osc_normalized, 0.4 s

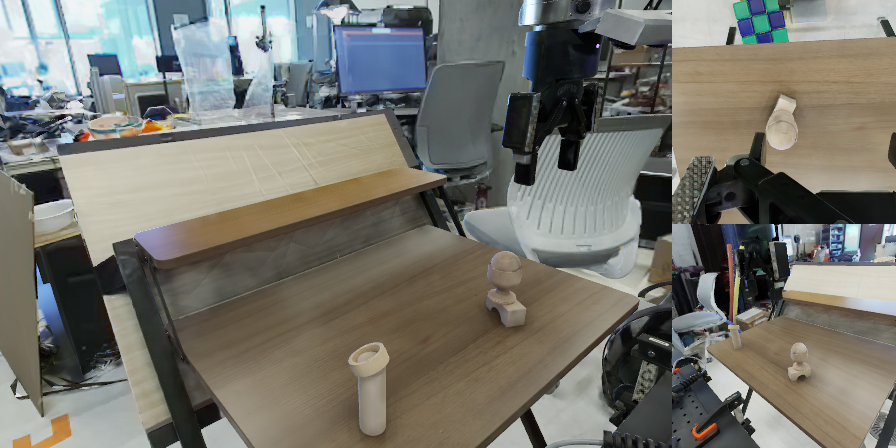R 492 -83 241, -1 -2 -100, -1 100 -2, 89. Camera 215 413 389, 77 -52 -36, -57 -82 -4

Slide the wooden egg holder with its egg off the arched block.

[0.160, -0.109, -0.370, 0.005, -0.006, -0.002, -1.00]
